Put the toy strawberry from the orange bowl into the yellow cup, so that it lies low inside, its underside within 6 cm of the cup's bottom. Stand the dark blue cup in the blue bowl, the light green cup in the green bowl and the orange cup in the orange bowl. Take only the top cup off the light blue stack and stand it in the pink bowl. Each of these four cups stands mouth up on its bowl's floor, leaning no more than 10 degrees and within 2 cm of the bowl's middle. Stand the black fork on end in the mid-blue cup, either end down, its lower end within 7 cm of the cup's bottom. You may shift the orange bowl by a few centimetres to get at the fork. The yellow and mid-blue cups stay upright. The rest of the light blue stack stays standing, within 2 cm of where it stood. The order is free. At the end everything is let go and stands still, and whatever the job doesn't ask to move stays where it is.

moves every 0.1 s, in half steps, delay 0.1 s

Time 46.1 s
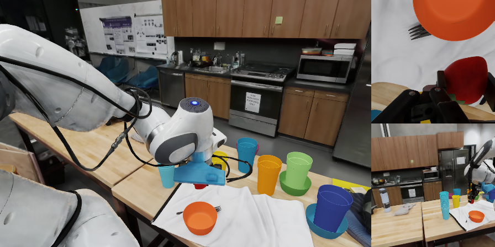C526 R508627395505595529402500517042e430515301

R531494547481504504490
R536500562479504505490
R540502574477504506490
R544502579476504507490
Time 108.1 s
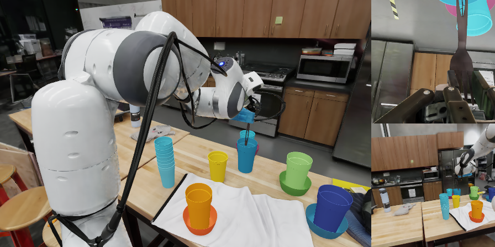C526 R565594458545571555421503561021e474515337

R500582514510502500490
R496584512510502500490
R494586509508502501490
R491586509508502501490
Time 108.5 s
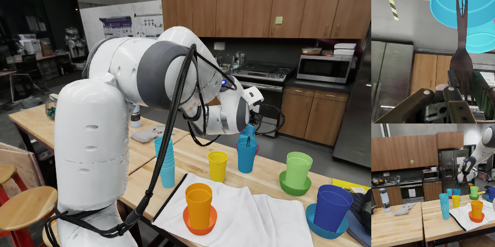C526 R567607459545570555421503561021e480519343

R490580507508502501490
R489576505508502501490
R489560505508502501490
R491548501508502501490
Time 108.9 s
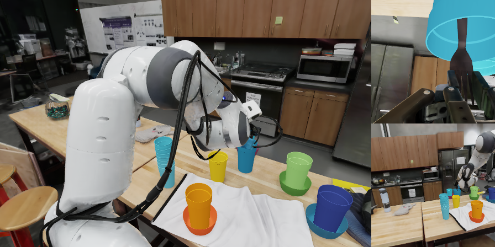C526 R567620460545570555421503561021e482523350

R493532500510502503490
R494520499510504503490
R494512499510504503490
R496506501510504503490
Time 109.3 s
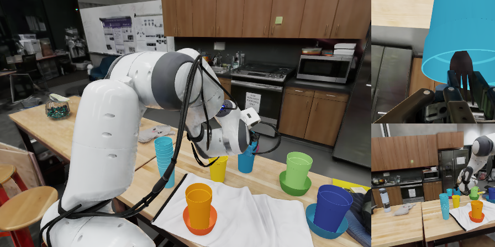C526 R567627460545570555420504560021e483526355

R494502502510504503521
R494498502510504503521
R494496502510504503521
R494494502510504503513
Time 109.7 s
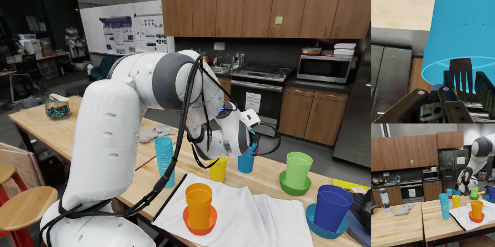C526 R566628460545570556420504560034e483526355

R494494502510504503500
R494498499508504504500
R495502496505504504500
R495502496
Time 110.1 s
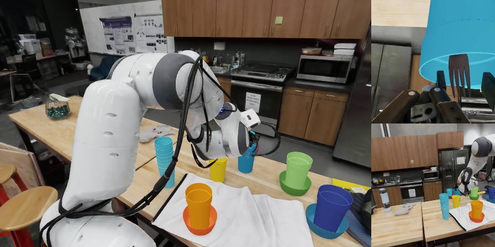C526 R566627461545568557421501561042e483526356

R495500496
R496498498
hold
hold
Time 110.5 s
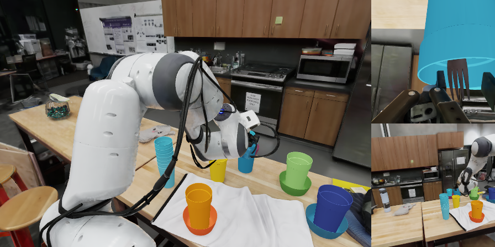C526 R566627461545568558422499562042e483526355

R499462496496500501500
R495428493493500505500
R497420492487500509540
R501420487481498511540
R507416483470496513540
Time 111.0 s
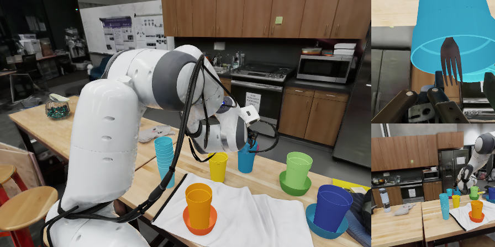C526 R564621461542571556422496563050e483524350

R508418484462496519533
R506416491457496525524
R503418498460494526515
R503422500464494525505
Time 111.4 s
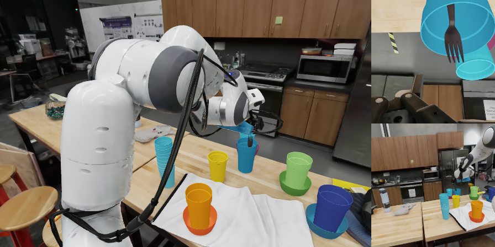C526 R564611459534584543423499564085e482520342

R507446500475494517500
R513468501485494510500
R516488501493494505500
R516500501495496503500
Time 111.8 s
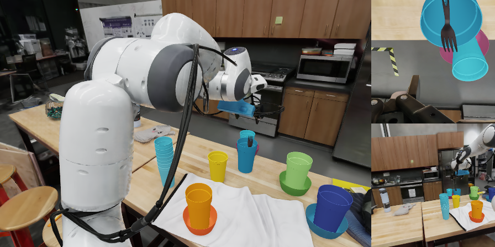C526 R563602459527590533423500563088e481519342

R516502501498496504500
R514498500
R513494501
R510494500
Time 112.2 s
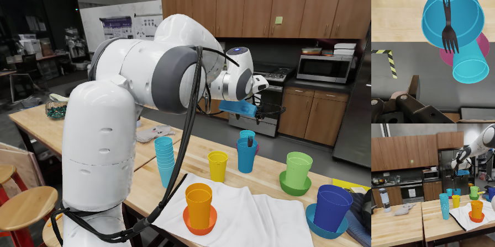C526 R564603459526591532422500563088e483520342

R504496502
hold
hold
hold
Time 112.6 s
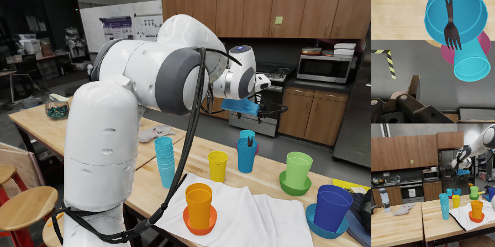C526 R565602459525591532421499562088e484521342

hold
hold
hold
hold
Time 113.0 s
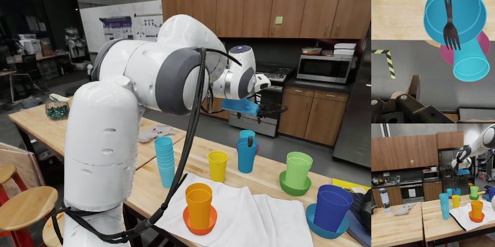C526 R565603460525591532421499562088e484521342

hold
hold
hold
hold
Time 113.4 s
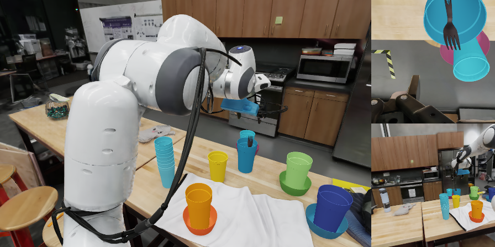C526 R565603460525591532421499562088e484521342

hold
hold
hold
hold
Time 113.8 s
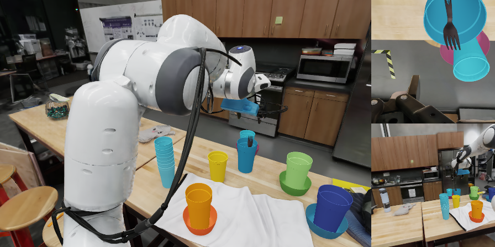C526 R565603460525591532421499562088e484521342

done
